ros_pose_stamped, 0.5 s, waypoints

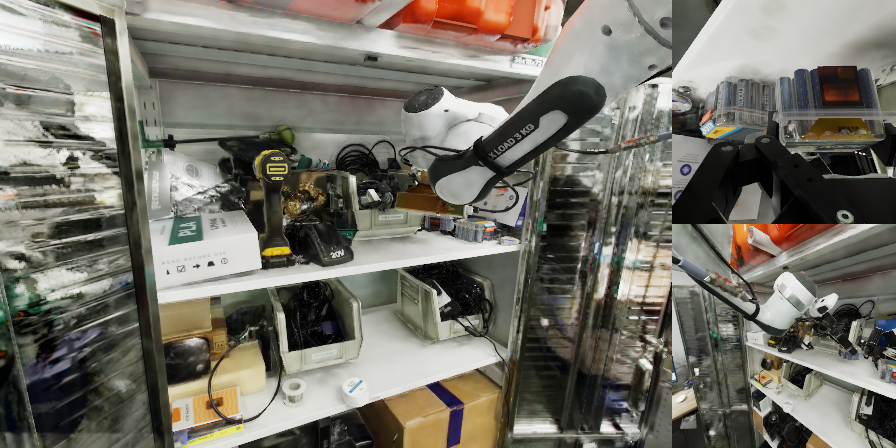R 741 -149 394, 41 -59 -69, 84 55 2, 64. Camera 158 451 541, 86 -46 -21, -47 -88 1
pose: {position: {x: 0.7411, y: -0.1487, z: 0.3945}, orientation: {x: 0.441, y: 0.808, z: -0.177, w: 0.348}}
gripper: {position: 0.0637}

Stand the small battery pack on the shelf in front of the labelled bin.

pose: {position: {x: 0.7314, y: -0.1120, z: 0.3659}, orientation: {x: 0.383, y: 0.836, z: -0.162, w: 0.359}}
gripper: {position: 0.0234}
